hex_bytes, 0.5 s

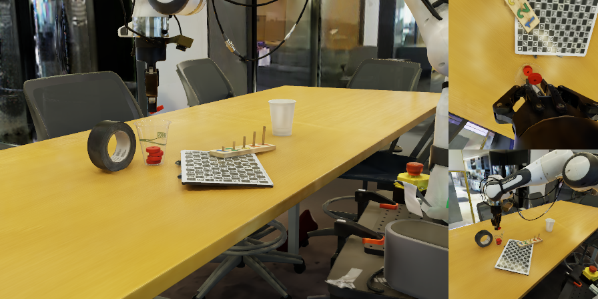R -183 198 1318, -1 100 -3, 12 -3 -99, 36. Camera 349, 0 23 97, 100 2 0

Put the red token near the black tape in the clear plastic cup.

7F88018067FD80A800FFF
